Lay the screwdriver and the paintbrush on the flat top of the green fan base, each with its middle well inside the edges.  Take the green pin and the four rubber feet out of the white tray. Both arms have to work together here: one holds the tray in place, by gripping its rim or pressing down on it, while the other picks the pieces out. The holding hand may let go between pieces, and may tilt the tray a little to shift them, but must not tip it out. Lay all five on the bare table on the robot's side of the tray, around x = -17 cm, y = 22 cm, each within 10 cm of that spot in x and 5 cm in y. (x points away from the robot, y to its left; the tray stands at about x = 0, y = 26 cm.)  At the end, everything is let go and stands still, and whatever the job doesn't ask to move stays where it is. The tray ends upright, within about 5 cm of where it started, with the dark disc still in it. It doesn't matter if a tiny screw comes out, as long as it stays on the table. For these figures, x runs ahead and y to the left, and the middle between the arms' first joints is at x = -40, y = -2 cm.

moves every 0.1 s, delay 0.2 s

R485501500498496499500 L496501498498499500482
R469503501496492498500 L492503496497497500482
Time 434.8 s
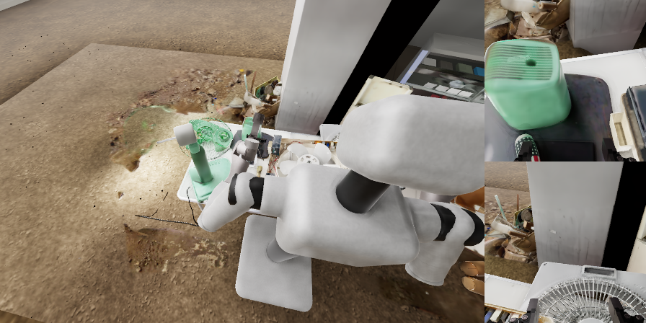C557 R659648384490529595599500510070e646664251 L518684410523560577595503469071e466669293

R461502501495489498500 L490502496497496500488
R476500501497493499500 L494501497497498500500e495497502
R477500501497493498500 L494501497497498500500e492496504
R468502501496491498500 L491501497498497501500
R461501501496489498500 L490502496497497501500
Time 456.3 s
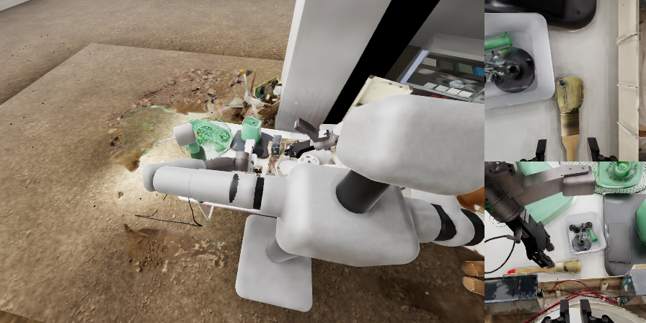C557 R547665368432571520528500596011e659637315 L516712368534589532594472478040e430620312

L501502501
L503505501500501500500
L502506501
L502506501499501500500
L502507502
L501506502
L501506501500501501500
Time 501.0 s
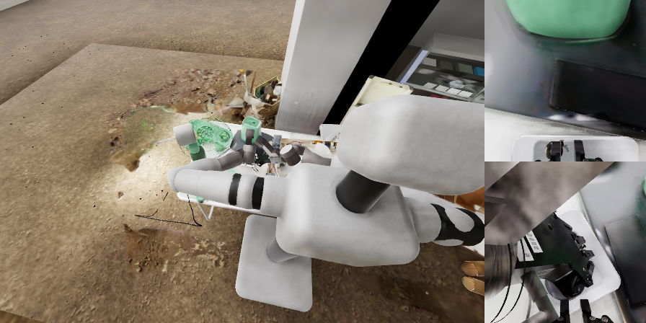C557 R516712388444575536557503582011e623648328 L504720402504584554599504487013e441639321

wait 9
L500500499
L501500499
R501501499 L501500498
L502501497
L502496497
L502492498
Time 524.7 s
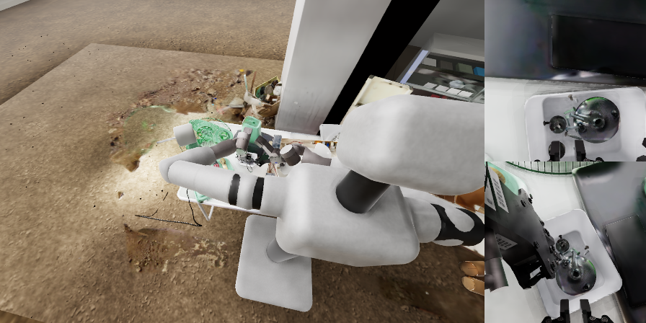C557 R516712388444575536557503582010e623648328 L499717392508596527597499474014e438629324

L500501500
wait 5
L500502500
L500504500
L500507500
L501508500
L501505500
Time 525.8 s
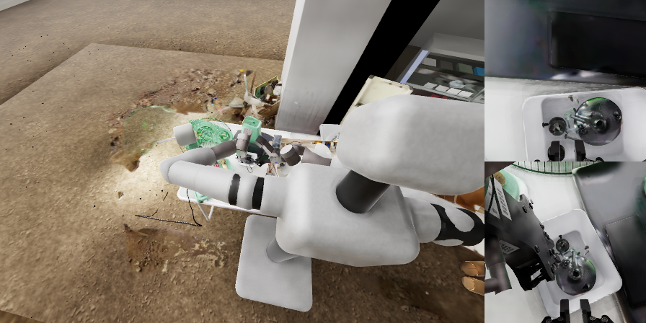C557 R516712388444575536557503582010e623648328 L499719392508596527597499474014e438629324

L500503498
R501501499 L500501497
R501501499 L500500497
R501501499 L502500497500501497500
R501501499 L504500497501501495500
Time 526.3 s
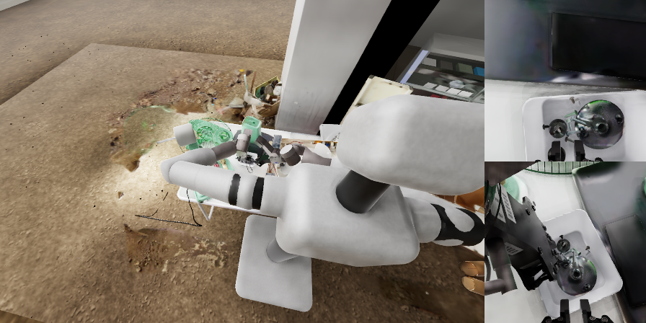C557 R516712388444575536557503582010e623648328 L499720392508596527597499474013e438630325

R501501499 L504500497501500495500
R501501499 L505500497501500494500
R501501499 L505500497502500494500
R501501499 L504500497502500495500
R501501499 L504500497501500496500
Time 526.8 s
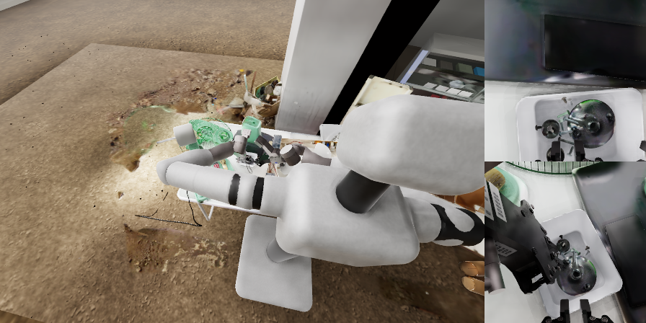C557 R516712388444575536557503582010e623648328 L501720392516594529596492474013e436628322

R501501499 L504500498500500497500
R501501499 L505501498
R501501499 L506501498
R501501499 L505501498
R501501499 L504500498
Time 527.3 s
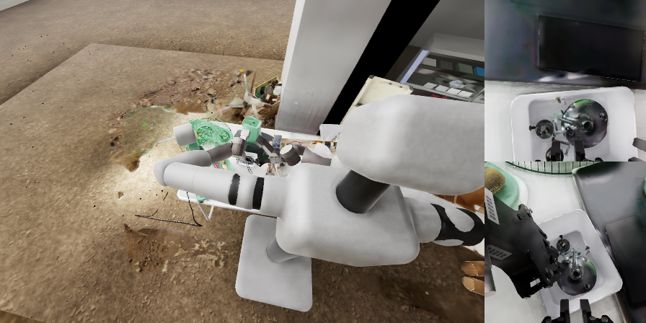C557 R516712388444575536557503582010e623648328 L503719392521593531596487474013e435626321

L502500498
L502500498
R501501499 L502500498
R501501499 L502500498
L500500500
L500500500
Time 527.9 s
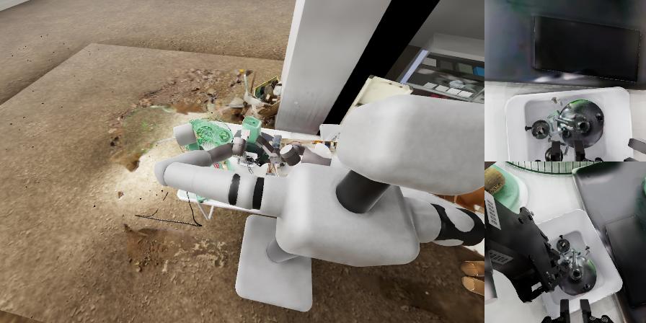C557 R516712388444575536557503582010e623648328 L504719391522592531596486474013e435627321

hold
R501501499
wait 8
L500495501
L500491501
L497493502500500505511
L494497502499500509511
L499499501499500506507
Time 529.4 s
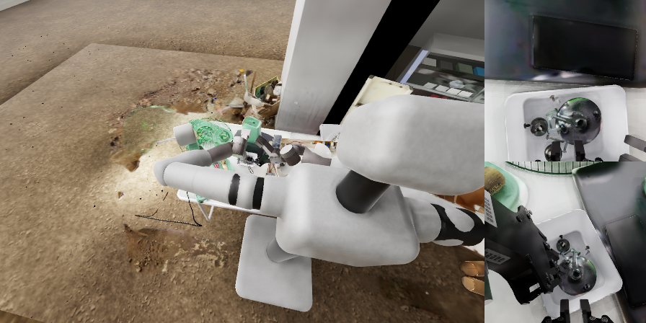C557 R516712388444575536557503582010e623648328 L503718391520593530596488474015e436627321

L497500501499500506500
L493501500498500509500
L497500501498500507500
hold
hold
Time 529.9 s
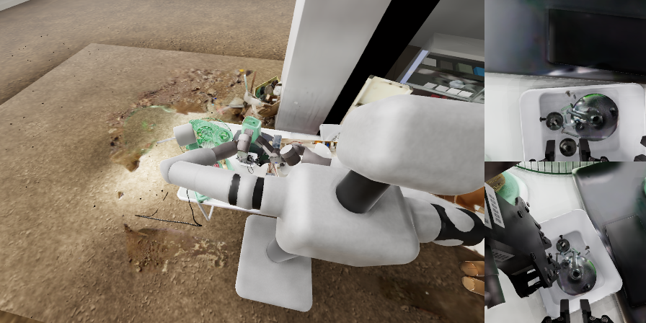C557 R516712388444575536557503582010e623648328 L500718391507596528597500475023e438629324

hold
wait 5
L499502500499497502500
L499503499498494504500
L501502500498497503500
hold
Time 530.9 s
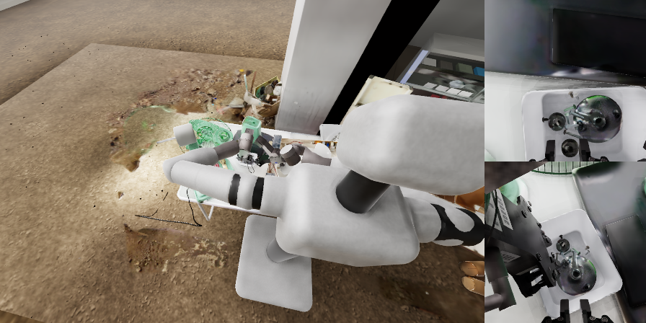C557 R516712388444575536557503582010e623648328 L499718391503596526597503477023e440631326

hold
hold
L500502499
L500503499
L500504499
L500505499
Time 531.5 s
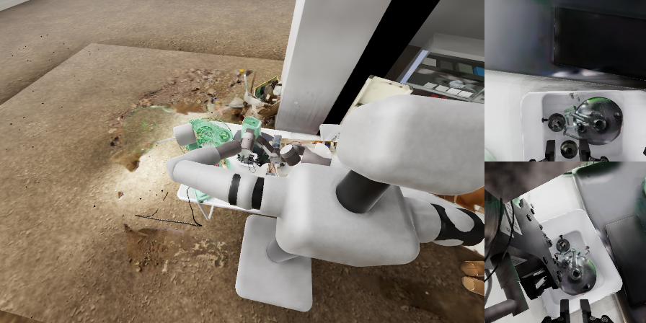C557 R516712388444575536557503582010e623648328 L500719391500597525598506479023e441632327

L500505499
L500505498
L500505498
L500500500
L500500500
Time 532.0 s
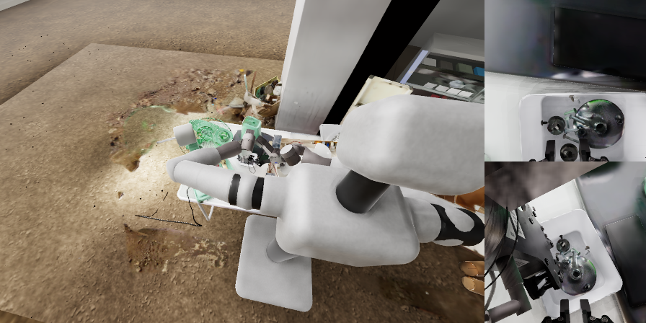C557 R516712388444575536557503582010e623648328 L500720391500597525598506479023e441633327

hold
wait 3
L500500501
L500501503
L501501504
L501500504
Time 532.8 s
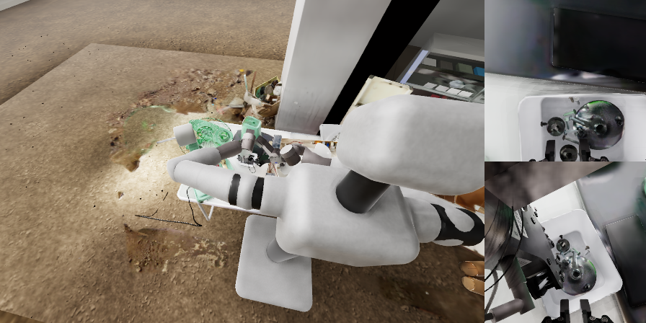C557 R516712388444575536557503582010e623648328 L500720392500597525598506479023e442633328

L500499501
L500498500
L500498496499500499500
L500499494497500497500
L499499496
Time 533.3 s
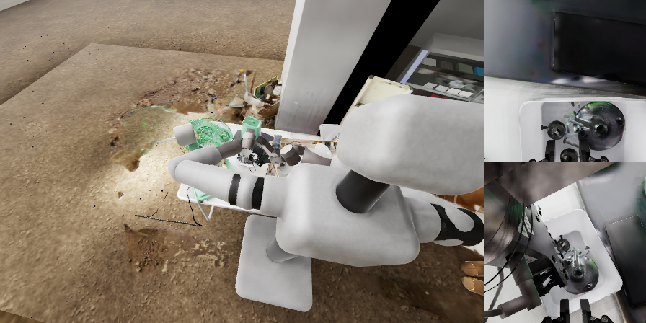C557 R516712388444575536557503582010e623648328 L500720392500597524598505479023e442633328

L498500499
L499502499
L500502499
L500503499
L499503499
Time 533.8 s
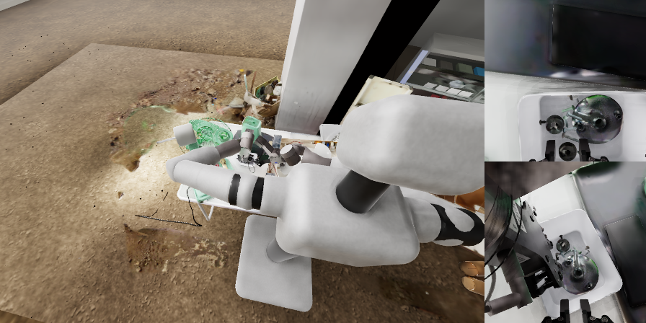C557 R516712388444575536557503582010e623648328 L500720391502597522598503479023e441632327

L499502499
L499502499
L499502499
L499502499
L499501499
L499501498
L499501498
L500501499
L500501499500500500486
L500501499500500500486
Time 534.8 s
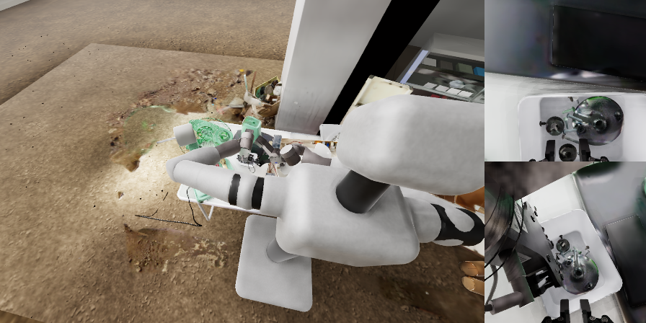C557 R516712388444575536557503582010e623648328 L500720391502597522598502479023e441633327

L499501499500500500491
L500501499500500500494
L500500499500500501494
L500500499500500501494
L500501500500501500504
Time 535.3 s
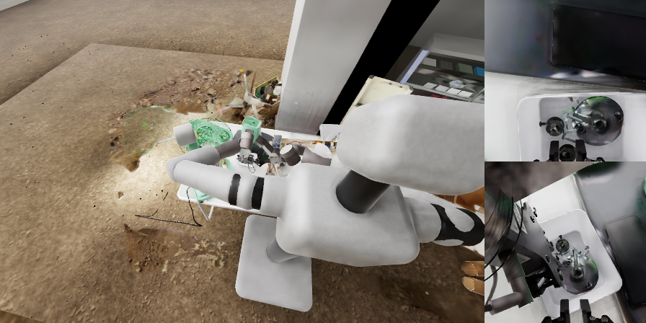C557 R516712388444575536557503582010e623648328 L500721391502597522598502479016e441633327

hold
hold
hold
hold
hold
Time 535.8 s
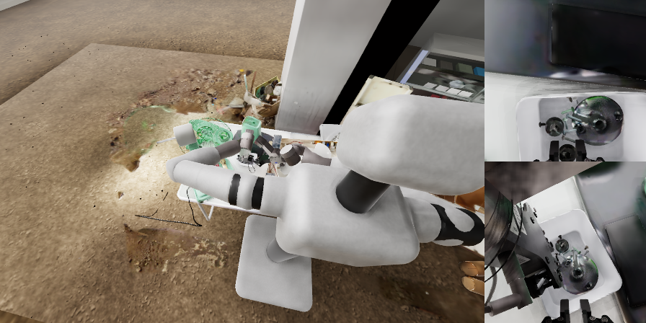C557 R516712388444575536557503582010e623648328 L500721391502597522598503478016e441632327

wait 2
L501492503
L502483506
L502471507502498499500
L502463507504497497500
L499472499507493494500
L496483492509489491500
L496495478507487491500
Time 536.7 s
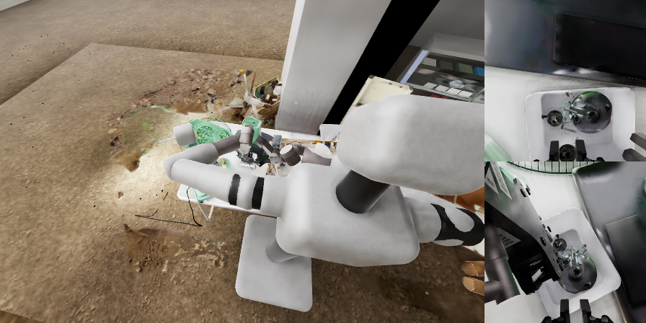C557 R516712388444575536557503582010e623648328 L500711392504597524598500483016e439629326

L497498474506486492500
L502505468502487495500
L504510464498488498500
L507511467497490499500
L506515471498492499500
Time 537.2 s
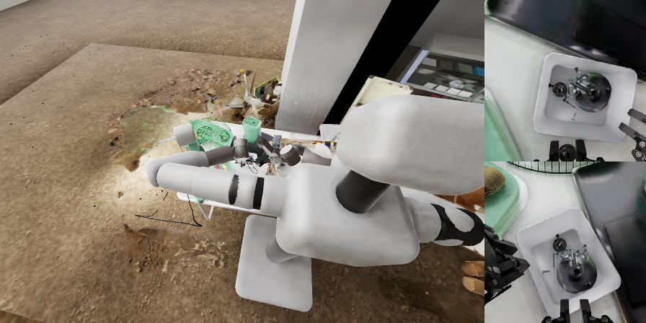C557 R516712388444575536557503582010e623648328 L499709383509593536599489505016e432621317

L508520472497492499500
L505523481497496499500
L504522494
L500513501500499500514
L501504500500499500509
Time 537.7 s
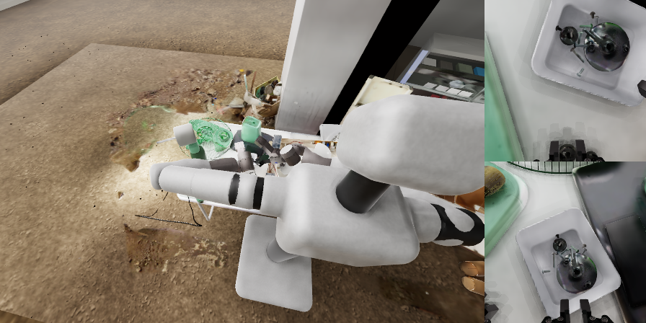C557 R516712388444575536557503582010e623648328 L501719369506595532597488519016e433625316

L501499501501500500505
hold
hold
hold
hold
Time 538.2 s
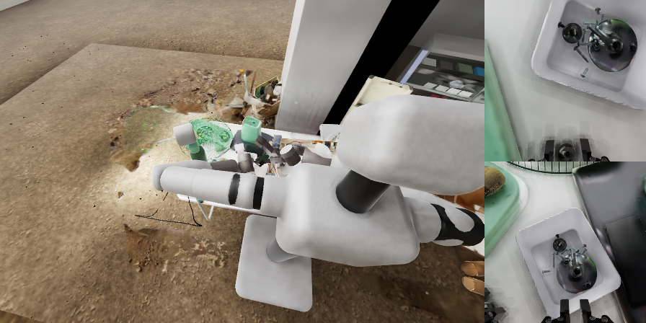C557 R516712388444575536557503582010e623648328 L501721368505594532597488520025e433626316

hold
L500484504
L501469506
L499469522503506500475
L496478533505511500475
L492483537505511501487
L494489524503506501500
L497494526503506502500
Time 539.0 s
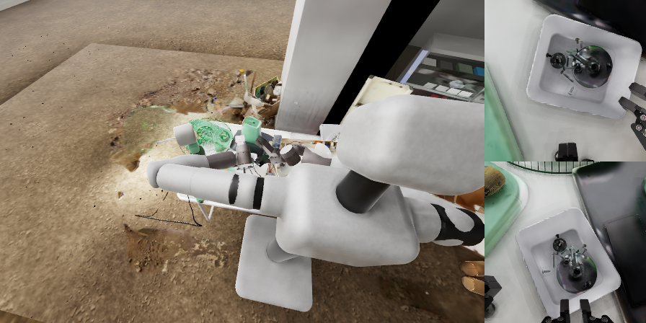C557 R516712388444575536557503582010e623648328 L500711376509594534599488509000e432621316

L499497533502510504500
L500497538503511505500
L503500539502510507500
L506505537501510509500
L507505533501508508500
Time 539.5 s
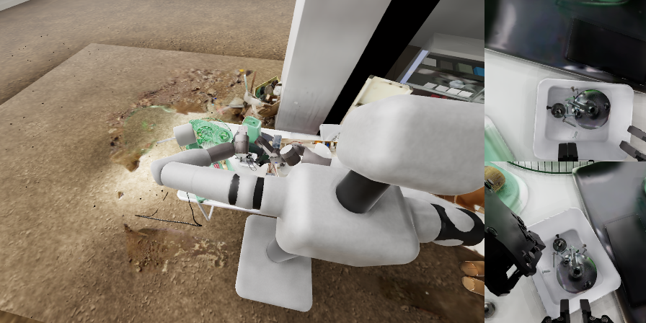C557 R516712388444575536557503582010e623648328 L499709391507593536600495492000e435624320

L504513522501506506500
L502520516501505504500
L500523506499502502500
L499521501e506513499
L499516499e504510497
